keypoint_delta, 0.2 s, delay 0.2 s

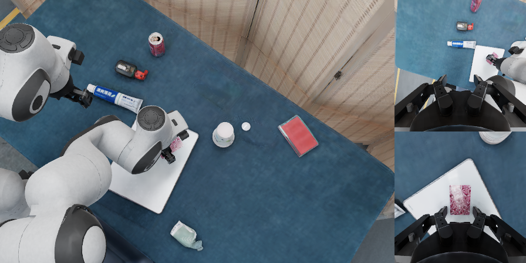R -117 1243 282, 0 100 0, 54 0 -84, 67. L -333 966 350, 0 100 0, 95 0 -31, 70. Camera 1266, 0 96 26, 100 0 0

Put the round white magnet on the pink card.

R508452502509499487490499515 L500500500496500501504500499
